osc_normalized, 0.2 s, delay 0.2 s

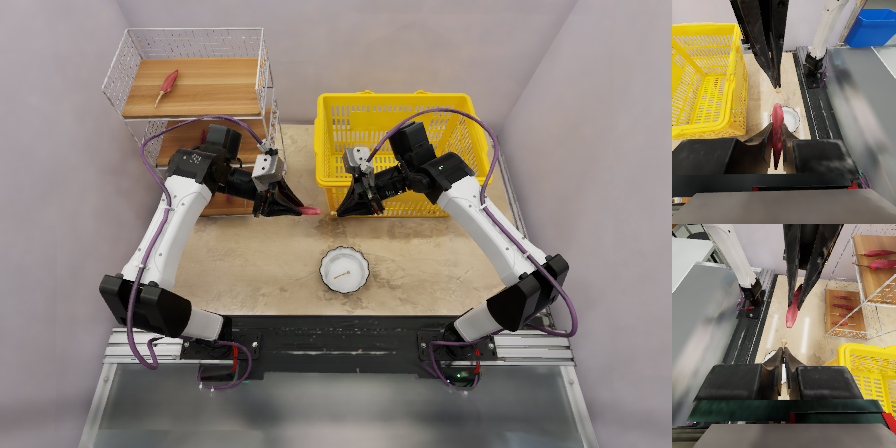R 226 0 312, -19 91 -36, 98 19 -2, 5. L 231 95 315, -9 -95 -29, -100 9 3, 12. Camera -162 17 957, 48 -1 -88, 0 -100 1

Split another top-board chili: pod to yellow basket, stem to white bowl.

[-0.003, 0.001, -0.063, -0.026, -0.003, -0.025, 0.94, 0.100, -0.030, 0.004, 0.074, -0.028, 0.077, 0.76]
